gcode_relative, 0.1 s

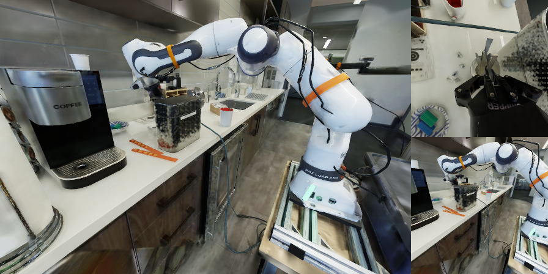R 714 66 121, -12 -41 -91, -99 16 5, 12. Camera 90 635 354, 49 -77 -40, -83 -55 5

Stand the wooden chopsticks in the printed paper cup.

G91 G1 X0.5 Y-0.2 Z0.1 A0.0 B0.0 C0.0 S26.3
